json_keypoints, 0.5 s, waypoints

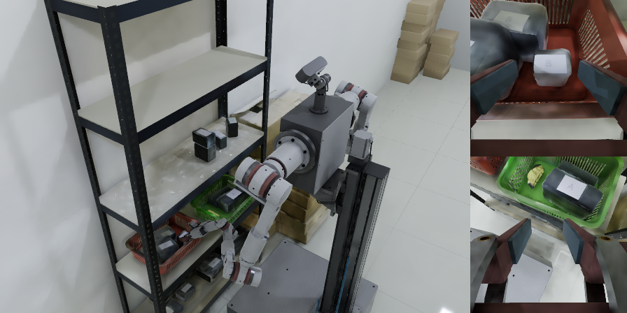R 345 -189 -211, 48 23 -84, 43 -90 0, 42. L 521 216 -339, 73 -2 -68, -2 -100 0, 72. Camera -543 1270 1145, 48 -67 -56, -81 -59 0
{"right": {"points": [286.7, -216.7, -109.6, 331.5, -160.8, -210.8, 358.1, -216.6, -210.9]}, "left": {"points": [432.7, 217.9, -256.8, 519.4, 169.9, -338.6, 521.6, 262.2, -338.4]}}

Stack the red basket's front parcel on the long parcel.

{"right": {"points": [286.7, -213.6, -109.4, 331.6, -157.6, -210.6, 358.4, -214.1, -210.6]}, "left": {"points": [453.6, 218.2, -278.7, 540.6, 170.2, -360.6, 542.4, 263.3, -360.2]}}
